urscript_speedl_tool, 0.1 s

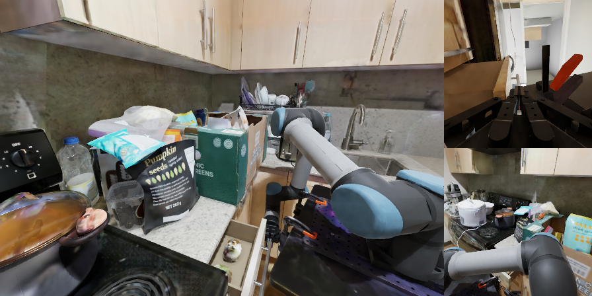R 197 581 556, -32 -12 -94, 95 -9 -31, 1. Camera 885, 0 31 95, 100 -1 0

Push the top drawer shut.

speedl(in_tool([-0.010, -0.077, 0.001, 0.27, -0.02, -0.06]), a=5)
rq_move(255)
